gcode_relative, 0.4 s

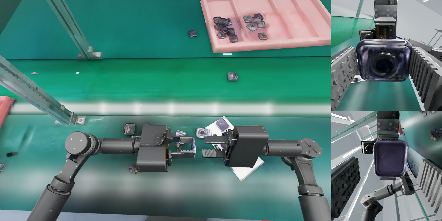R 480 -62 150, 0 100 -1, -43 -1 -90, 55. L 481 -8 151, 0 -100 -1, -91 -1 42, 47. Camera 367 45 636, 43 3 -90, 2 -100 -2

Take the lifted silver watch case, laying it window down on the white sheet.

T1 G91 G1 X-0.2 Y0.0 Z-0.1 A0.2 B0.3 C0.0 S55.3
T2 G91 G1 X-1.1 Y-0.6 Z-1.6 A0.0 B-0.2 C-0.2 S31.3
